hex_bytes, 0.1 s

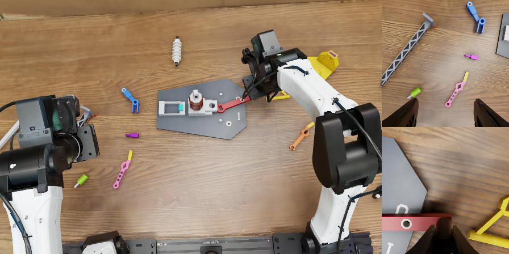R 158 847 404, -8 97 23, 94 0 35, 15. L -265 662 202, -8 90 44, 98 0 18, 50. Camera 900, -3 94 33, 100 4 0

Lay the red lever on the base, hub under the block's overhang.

8068017FE800800800FFF800800800800800800764
